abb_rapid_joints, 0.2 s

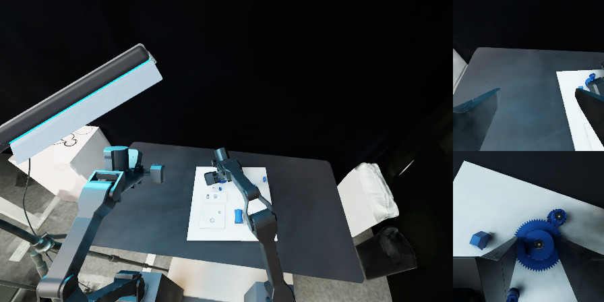R joints 25 134 108 -36 0 0, 508 -10 32, 43 20 -88, 42 -91 0, 42. L joints 1 69 75 -45 0 0, 352 253 287, 78 1 -63, 2 -100 0, 86. Camera -44 -67 861, 66 4 -75, 7 -100 1
T_ROB_R: MoveAbsJ [25.1,133.7,107.7,-35.9,0.1,0.4], vmax, fine, tool0;
T_ROB_R: g_MoveTo 42.1;
T_ROB_L: MoveAbsJ [0.6,69.5,75.3,-44.6,-0.2,-0.4], vmax, fine, tool0;
T_ROB_L: g_MoveTo 85.9;

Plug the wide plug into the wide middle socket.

T_ROB_R: MoveAbsJ [25.1,133.3,108.1,-36.9,0.1,0.4], vmax, fine, tool0;
T_ROB_R: g_MoveTo 43.3;
T_ROB_L: g_MoveTo 86.0;
